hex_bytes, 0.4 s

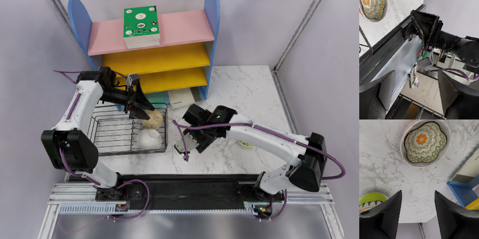R 78 688 324, -20 96 21, -62 -29 73, 50. L -136 576 366, 90 43 -1, 43 -90 1, 65. Camera 859, -3 87 50, 100 3 0

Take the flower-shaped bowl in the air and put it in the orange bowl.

80980D8067E88087E3645800800800800800800378
